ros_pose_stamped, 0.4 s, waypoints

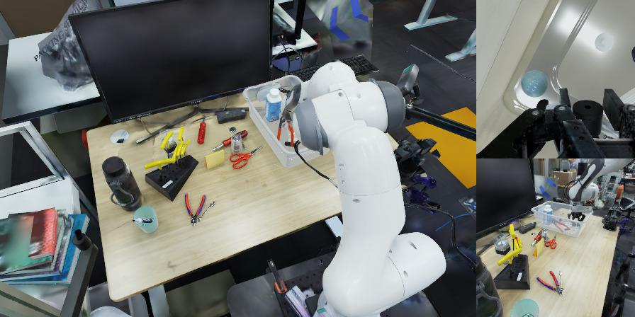R 607 -202 22, -1 -4 -100, 82 57 -3, 38. Camera -101 342 1004, 58 -19 -79, -31 -95 0
pose: {position: {x: 0.6067, y: -0.2022, z: 0.0219}, orientation: {x: 0.464, y: 0.886, z: -0.022, w: 0.005}}
gripper: {position: 0.0377}

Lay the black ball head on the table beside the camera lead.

pose: {position: {x: 0.6120, y: -0.2024, z: 0.0208}, orientation: {x: 0.460, y: 0.888, z: -0.008, w: 0.003}}
gripper: {position: 0.0000}
